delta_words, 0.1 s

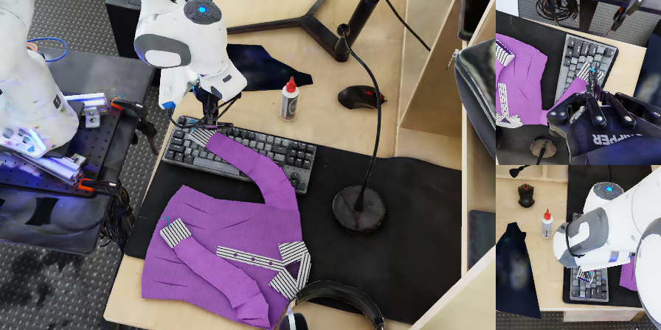R -79 1029 763, 0 100 0, -1 0 100, 20. Camera 1120, 0 85 53, 100 -1 0

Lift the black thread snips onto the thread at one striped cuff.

R tipaway 0 open 11
